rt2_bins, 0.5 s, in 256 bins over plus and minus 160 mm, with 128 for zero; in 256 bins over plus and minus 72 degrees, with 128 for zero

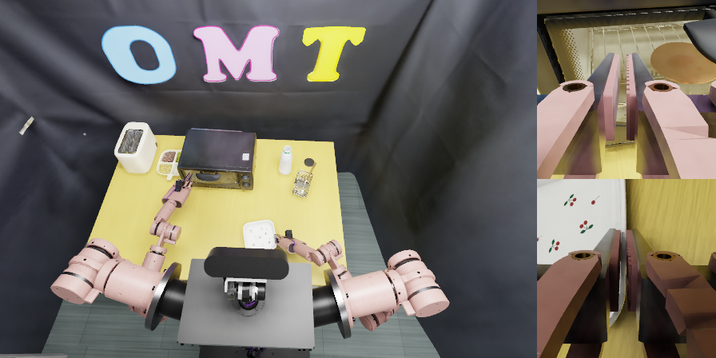R 301 -81 32, 50 41 -76, 19 -91 -37, 4. L 532 334 152, 92 -15 -37, -16 -99 -1, 5. Camera -145 -34 1276, 52 0 -85, 3 -100 2

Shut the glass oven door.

0 128 128 128 128 128 128 255 104 125 137 136 128 124 240
